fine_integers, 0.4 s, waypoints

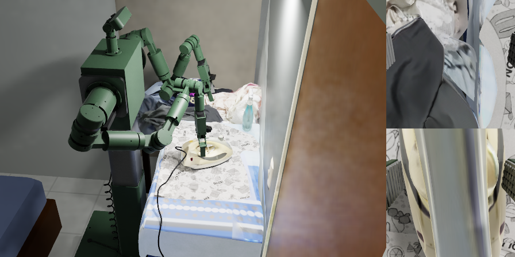R 373 16 75, 5 1 -100, 24 -97 0, 77. L 397 431 131, 30 -1 -95, -1 -100 1, 85. Camera 497 -1560 1283, -9 82 -56, 99 10 0
37299,1577,7497,-31134,-3858,-754,7678,39708,43084,13119,30961,-97,4798,8520

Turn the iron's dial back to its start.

37417,1520,7505,-29054,-11530,-804,7310,39708,43084,13119,30961,-97,4798,8520
